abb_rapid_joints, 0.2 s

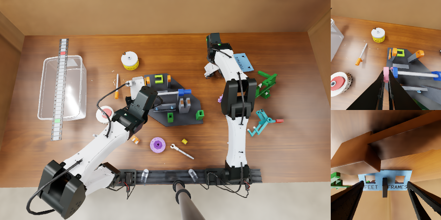R joints 4 147 125 -55 39 -109, 541 -307 37, 22 -60 -77, 95 33 1, 90. L joints -32 77 49 -20 -29 -31, 338 121 163, 75 7 -66, 14 -99 5, 10. Camera 29 18 894, 30 0 -95, -1 -100 -1
T_ROB_R: MoveAbsJ [4.1,146.9,124.7,-55.3,39.0,-108.8], vmax, fine, tool0;
T_ROB_R: g_MoveTo 90.2;
T_ROB_L: MoveAbsJ [-32.4,77.1,48.9,-19.8,-29.2,-31.1], vmax, fine, tool0;
T_ROB_L: g_MoveTo 9.5;

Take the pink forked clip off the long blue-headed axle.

T_ROB_R: MoveAbsJ [5.5,145.2,127.0,-60.9,40.7,-106.0], vmax, fine, tool0;
T_ROB_R: g_MoveTo 93.9;
T_ROB_L: MoveAbsJ [-28.4,79.6,54.8,-28.8,-21.9,-41.1], vmax, fine, tool0;
T_ROB_L: g_MoveTo 0.0;
